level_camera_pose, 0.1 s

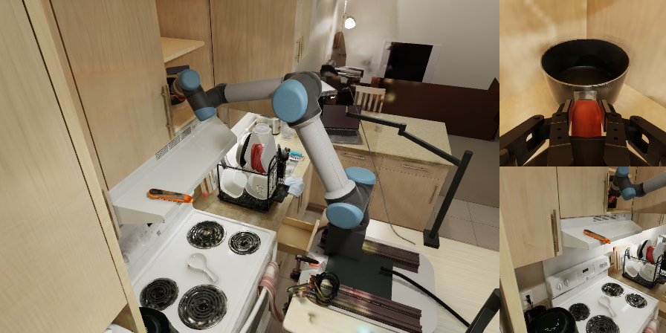R -331 511 1374, -39 47 79, 90 0 44, 33. Camera 1392, 0 55 83, 100 0 0
R417628594461547579590500544033

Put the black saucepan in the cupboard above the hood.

R413632597461547579589500545000
